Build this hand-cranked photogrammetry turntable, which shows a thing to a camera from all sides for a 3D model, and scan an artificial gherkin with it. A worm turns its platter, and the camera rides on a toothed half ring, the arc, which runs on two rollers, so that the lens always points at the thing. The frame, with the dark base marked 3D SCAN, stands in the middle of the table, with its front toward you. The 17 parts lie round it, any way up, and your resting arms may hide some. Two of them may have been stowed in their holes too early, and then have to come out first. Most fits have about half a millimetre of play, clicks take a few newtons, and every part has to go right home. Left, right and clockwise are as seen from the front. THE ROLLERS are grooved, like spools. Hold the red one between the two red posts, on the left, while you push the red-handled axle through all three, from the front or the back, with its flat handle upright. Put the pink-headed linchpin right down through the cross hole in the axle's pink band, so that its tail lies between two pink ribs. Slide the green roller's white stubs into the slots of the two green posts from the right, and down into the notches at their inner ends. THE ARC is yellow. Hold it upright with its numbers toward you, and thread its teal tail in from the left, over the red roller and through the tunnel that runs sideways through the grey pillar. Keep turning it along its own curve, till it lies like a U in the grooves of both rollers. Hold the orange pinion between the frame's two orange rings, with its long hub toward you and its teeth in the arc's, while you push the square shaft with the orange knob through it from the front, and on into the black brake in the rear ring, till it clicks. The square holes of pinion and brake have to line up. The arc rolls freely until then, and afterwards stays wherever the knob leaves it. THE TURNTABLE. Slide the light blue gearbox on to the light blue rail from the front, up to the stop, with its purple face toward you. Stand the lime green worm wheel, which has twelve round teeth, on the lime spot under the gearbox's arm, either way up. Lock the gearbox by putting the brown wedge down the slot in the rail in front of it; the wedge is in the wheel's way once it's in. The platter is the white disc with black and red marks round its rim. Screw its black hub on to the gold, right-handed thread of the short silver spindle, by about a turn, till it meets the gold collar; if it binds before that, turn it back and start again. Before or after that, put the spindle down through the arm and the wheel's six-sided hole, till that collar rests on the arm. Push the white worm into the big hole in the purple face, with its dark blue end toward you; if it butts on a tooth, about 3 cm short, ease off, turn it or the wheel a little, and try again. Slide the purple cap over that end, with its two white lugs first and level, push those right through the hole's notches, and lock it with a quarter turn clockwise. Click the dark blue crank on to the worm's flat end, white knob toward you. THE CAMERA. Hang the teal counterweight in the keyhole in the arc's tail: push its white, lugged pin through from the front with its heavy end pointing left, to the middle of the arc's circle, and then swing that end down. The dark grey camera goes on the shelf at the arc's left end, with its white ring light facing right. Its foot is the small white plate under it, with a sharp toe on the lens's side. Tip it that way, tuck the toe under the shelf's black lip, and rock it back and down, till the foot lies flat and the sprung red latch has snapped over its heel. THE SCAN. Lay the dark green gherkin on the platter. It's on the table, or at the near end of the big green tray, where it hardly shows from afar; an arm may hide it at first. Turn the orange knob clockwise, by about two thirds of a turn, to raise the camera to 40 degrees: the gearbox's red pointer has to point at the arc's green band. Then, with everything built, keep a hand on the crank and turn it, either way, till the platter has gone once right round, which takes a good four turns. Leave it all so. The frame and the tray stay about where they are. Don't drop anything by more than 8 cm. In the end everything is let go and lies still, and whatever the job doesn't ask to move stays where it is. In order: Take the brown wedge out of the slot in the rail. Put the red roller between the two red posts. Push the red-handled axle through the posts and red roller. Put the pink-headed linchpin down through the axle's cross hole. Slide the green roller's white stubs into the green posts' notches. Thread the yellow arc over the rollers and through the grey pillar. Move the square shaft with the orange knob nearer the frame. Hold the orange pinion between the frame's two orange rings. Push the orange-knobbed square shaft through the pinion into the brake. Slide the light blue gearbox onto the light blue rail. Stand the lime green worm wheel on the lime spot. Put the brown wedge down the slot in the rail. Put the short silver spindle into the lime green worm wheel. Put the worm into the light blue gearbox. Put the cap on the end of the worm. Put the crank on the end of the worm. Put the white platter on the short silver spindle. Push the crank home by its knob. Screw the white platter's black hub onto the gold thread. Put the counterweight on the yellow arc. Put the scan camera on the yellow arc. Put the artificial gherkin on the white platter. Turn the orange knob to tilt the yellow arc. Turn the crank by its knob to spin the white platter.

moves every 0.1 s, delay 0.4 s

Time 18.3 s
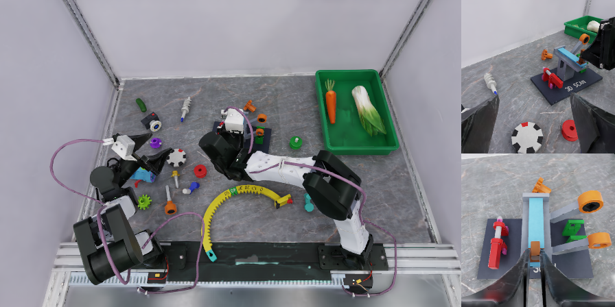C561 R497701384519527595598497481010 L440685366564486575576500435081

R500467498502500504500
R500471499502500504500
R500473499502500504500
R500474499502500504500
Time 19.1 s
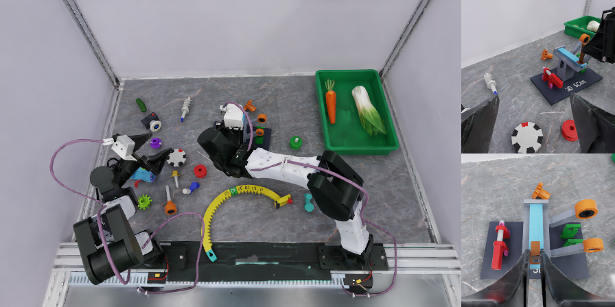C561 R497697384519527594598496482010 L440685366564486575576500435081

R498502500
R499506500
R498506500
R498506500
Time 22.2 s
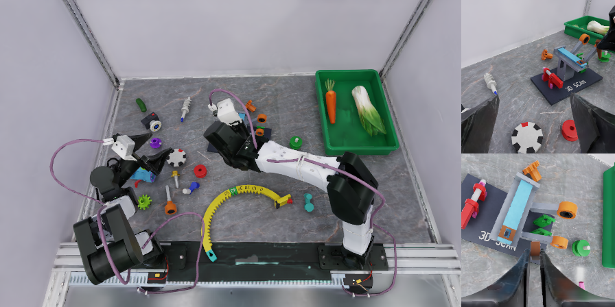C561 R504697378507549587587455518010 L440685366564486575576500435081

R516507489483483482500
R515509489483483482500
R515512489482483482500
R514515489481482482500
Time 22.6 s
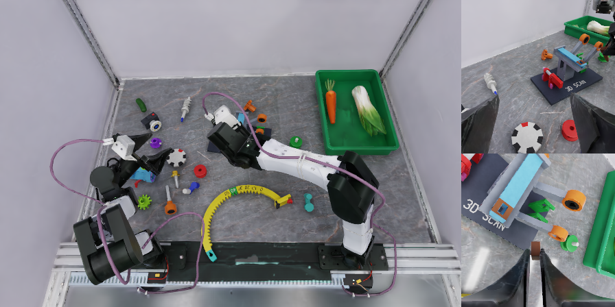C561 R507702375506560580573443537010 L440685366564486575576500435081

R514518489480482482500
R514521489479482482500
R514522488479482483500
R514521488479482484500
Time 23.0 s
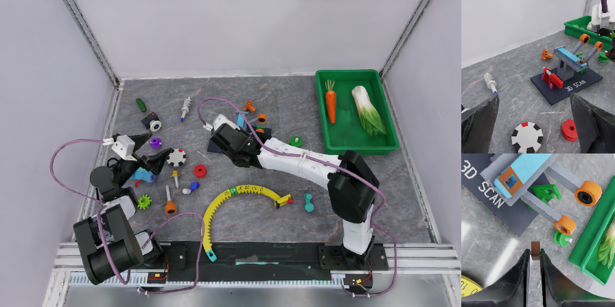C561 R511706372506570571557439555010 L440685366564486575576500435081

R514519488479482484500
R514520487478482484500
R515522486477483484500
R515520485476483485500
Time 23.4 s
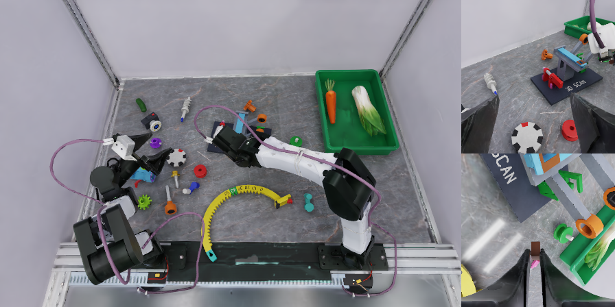C561 R514712369509580560537442572010 L440685366564486575576500435081

R515518485476483486500
R515517484476482487500
R515517484475482487500
R515516483474482488500
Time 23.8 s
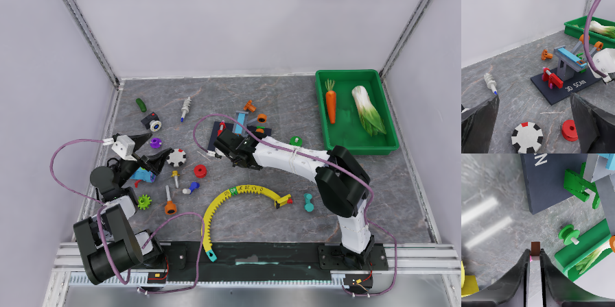C561 R518720365514587546517452586010 L440685366564486575576500435081

R516516483474483488500
R516514482473483489500
R516512482473483490500
R513507485478487493500
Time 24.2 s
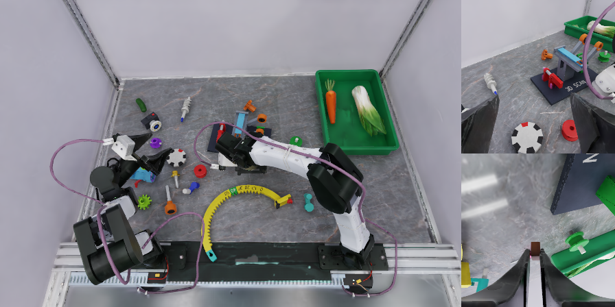C561 R521726362519593532498468595010 L440685366564486575576500435081

R511506488483491495500
R509506490486494497500
R507507491488495497500
R508508492490497497500
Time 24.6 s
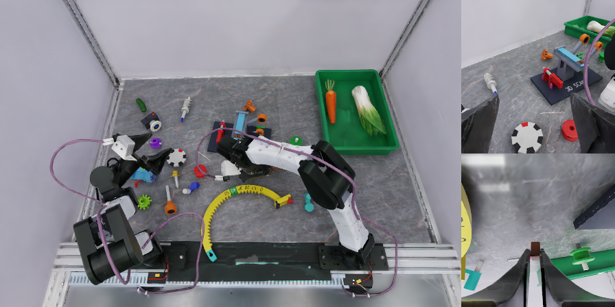C561 R524731359525595518482487597010 L440685366564486575576500435081

R507509492491498498500
R507508493492499499500
R507510493492499499500
R507509493493500499500
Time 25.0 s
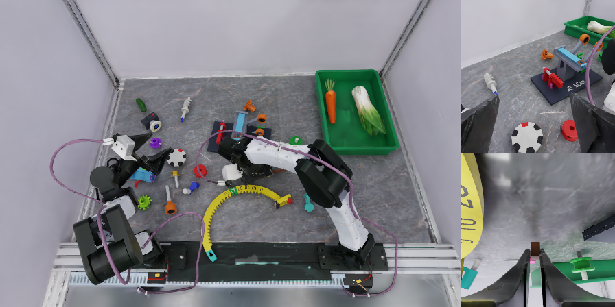C561 R524733358526596514477492597010 L440685366564486575576500435081

R508508492492500498500
R508505492493500499500
R508504493493500499500
R508503493493500499500
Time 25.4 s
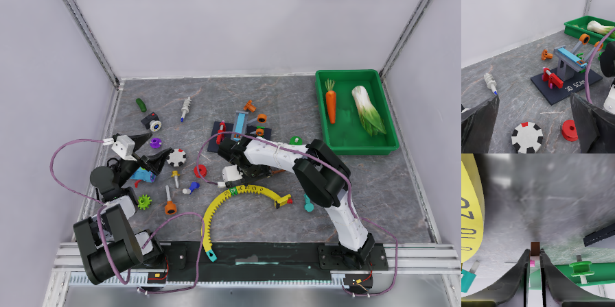C561 R524735358526596513476493597010 L440685366564486575576500435081

R508502493493500499500
R508502493493500499500
R507501493494500498500
R505501493496500498500
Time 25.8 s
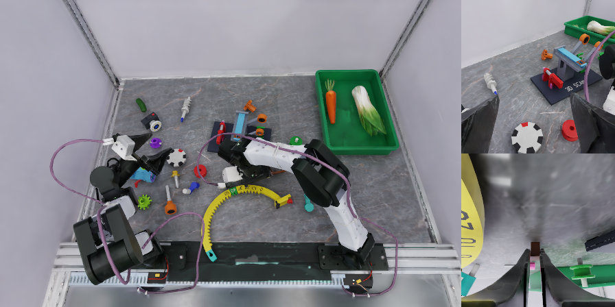C561 R524736358526596513476494597010 L440685366564486575576500435081

R503501494497500499500
R501501496
R500501498
hold
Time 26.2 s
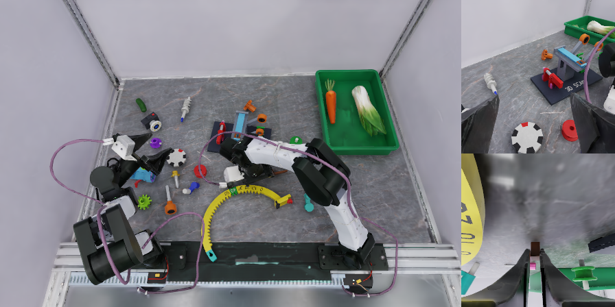C561 R526736357527596509476498597010 L440685366564486575576500435081

R499501499500500500516
R499501499500500500516
R499501500500500500513
R499499502
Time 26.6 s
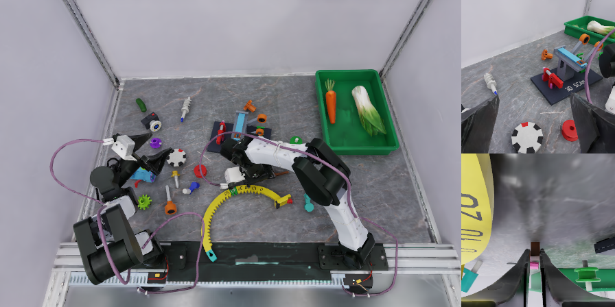C561 R526736356527596508475499597010 L440685366564486575576500435081

R499498503
R499498503
R499498503
R499498503
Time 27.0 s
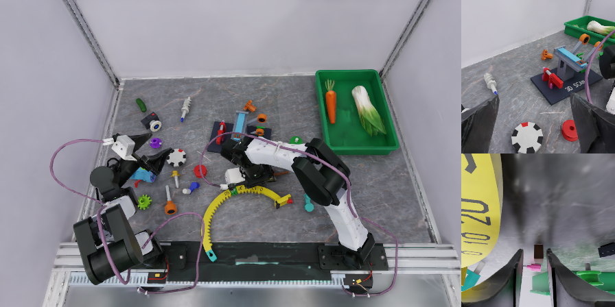C561 R526737355527596506476501597025 L440685366564486575576500435081

R499498503
R499498503
R499498503
R499498502
R499498502
R499498502
R499499502
R498499501
R498499501
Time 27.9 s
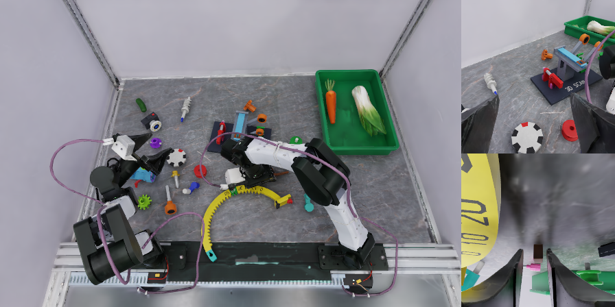C561 R526736356528596506476500597025 L440685366564486575576500435081

R498499501
hold
hold
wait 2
R496489498
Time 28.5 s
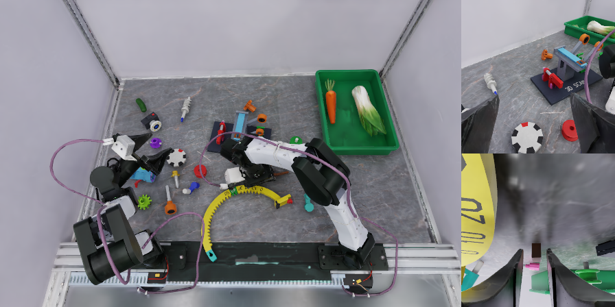C561 R526736356527596507476500597025 L440685366564486575576500435081

R492477496
R488468496501501500540
R488464494501502500540
R482469494504508502540
R478474495507514504516
R476482497509519507511
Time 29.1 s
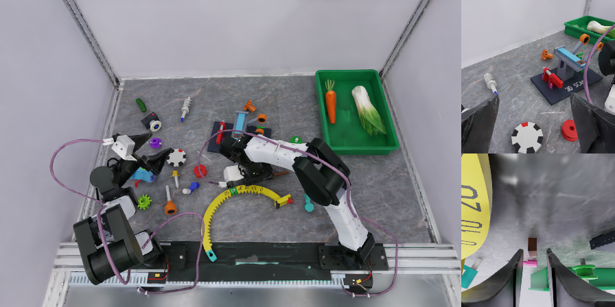C561 R524732358526596508476498597036 L440685366564486575576500435081

R476490497509521508500
R477496496508522508500
R475497496508523510500
R473498497509523512500
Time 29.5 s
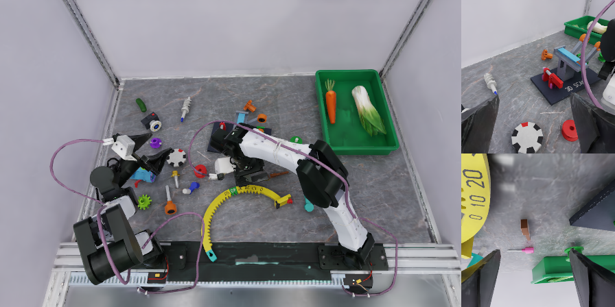C561 R516722359520597514484489598079 L440685366564486575576500435081

R471498497509523513500
R469499499509523515500
R465500501509523517500
R464501501509523518500
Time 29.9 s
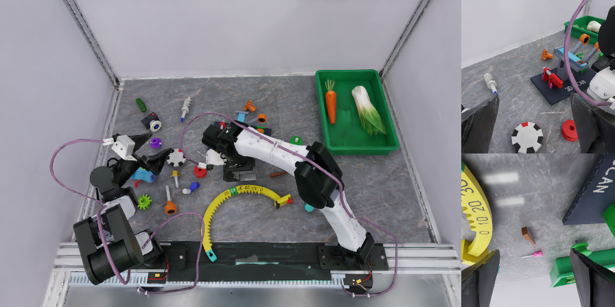C561 R509720358515597518505481598079 L440685366564486575576500435081

R462501501509522519500
R459502501508522520500
R458501502508522521500
R456501503507522522500
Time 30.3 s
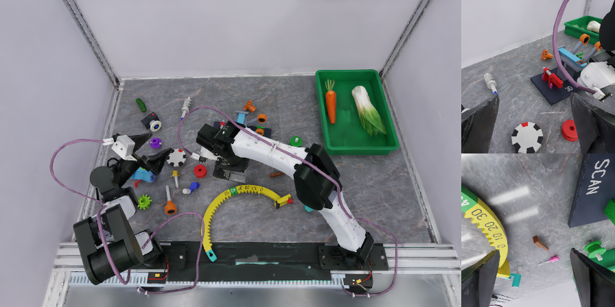C561 R502719358508597523527476593079 L440685366564486575576500435081

R455501503507522523500
R453501503506521524500
R451501502505521524500
R449502501504521525500
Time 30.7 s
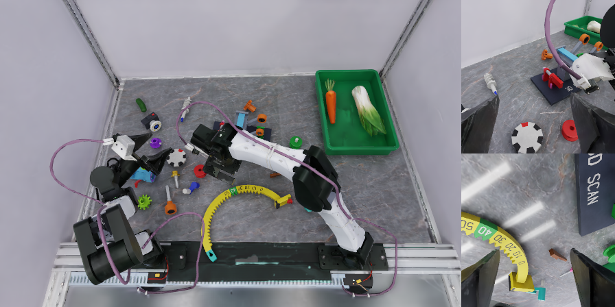C561 R494720358499596529548476584079 L440685366564486575576500435081

R451504501503519524500
R458502501503515520500
R462502501503512517500
R466504501502510515500
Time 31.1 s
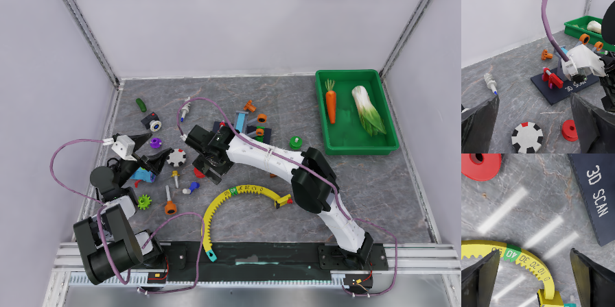C561 R484720358488593534566482573079 L440685366564486575576500435081

R469505501502508513500
R471503501503507512500
R473500502503505511500
R475499502503505510500
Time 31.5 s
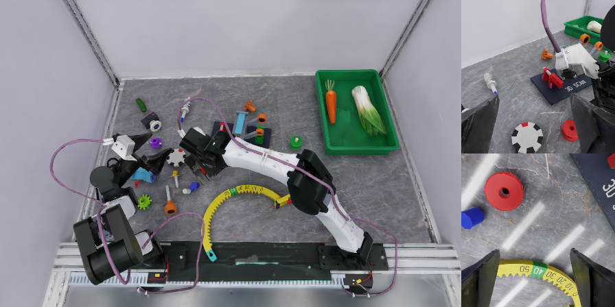C561 R476722357481591538577490563079 L440685366564486575576500435081

R476499502503504510500
R477500503503505509500
R478499502503504509500
R481498502503503508500
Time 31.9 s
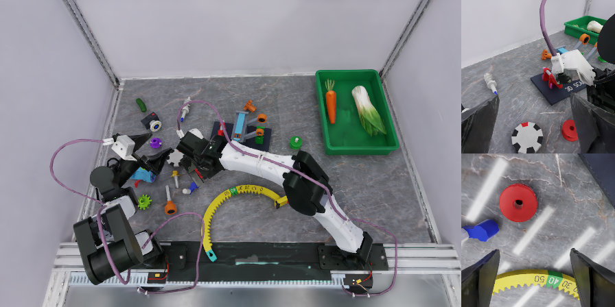C561 R472724357478590539580494560079 L440685366564486575576500435081

R483497503503502507500
R486497503503502506500
R487496503503501506500
R487497503503501505500
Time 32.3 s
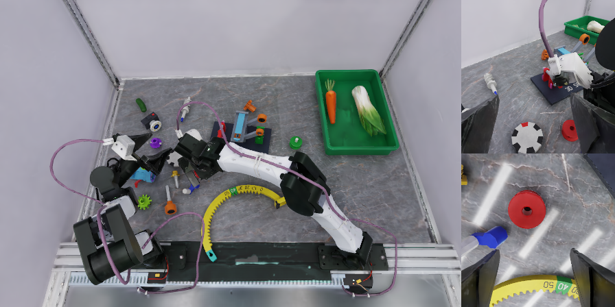C561 R469725357476589539582497557079 L440685366564486575576500435081

R487497503503501505500
R489497502503501504500
R492498502502501503500
R495497502
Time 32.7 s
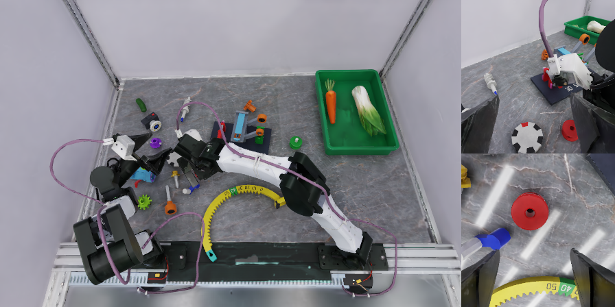C561 R469725357475588540582498557079 L440685366564486575576500435081

R498498502
hold
hold
hold
